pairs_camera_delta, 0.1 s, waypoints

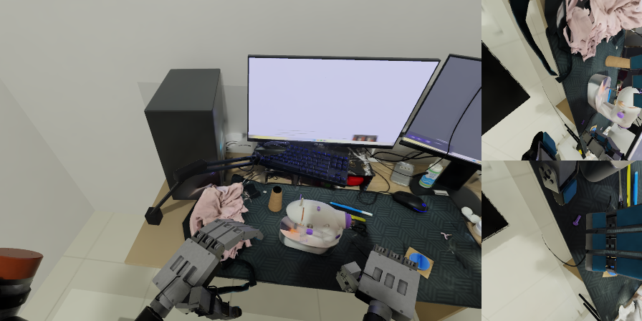R 336 331 634, 9 73 68, -94 29 -18, 32, tips -100 -65 136, -98 -110 135, -72 -125 130, -46 -141 127. L -14 298 552, 44 67 60, 10 -70 71, 145, tips -105 36 147, -158 206 126, -127 221 126, -95 235 127. Base. Camera 743, -1 -75 -66

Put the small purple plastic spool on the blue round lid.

R: position x=+11 y=+0 z=+29 rotation rx=+0.1 ry=+3.7 rz=+3.4 grip=+2 thumb thumb_x=+1 thumb_y=+0 thumb_z=+0 index index_x=+0 index_y=+0 index_z=+0 middle middle_x=+1 middle_y=+1 middle_z=-1 ring ring_x=+1 ring_y=+1 ring_z=-1 | L: position x=-1 y=+0 z=+1 rotation rx=-0.2 ry=-0.1 rz=-0.1 grip=-1 thumb thumb_x=+0 thumb_y=+0 thumb_z=+0 index index_x=+1 index_y=-1 index_z=+1 middle middle_x=+0 middle_y=+0 middle_z=+0 ring ring_x=+0 ring_y=+0 ring_z=+0 | base forward=+0 left=+0 turn_left=+0.0
